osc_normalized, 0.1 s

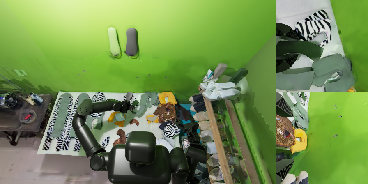R 370 -328 233, 93 26 -26, 27 -96 -1, 94. L 513 79 67, 42 -24 -88, -36 -93 8, 34. Camera -91 15 1328, 52 1 -85, 3 -100 1

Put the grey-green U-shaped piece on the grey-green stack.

[0.000, 0.000, 0.000, 0.000, 0.000, 0.000, -1.00, 0.111, -0.140, 0.004, -0.011, -0.010, 0.093, 0.38]
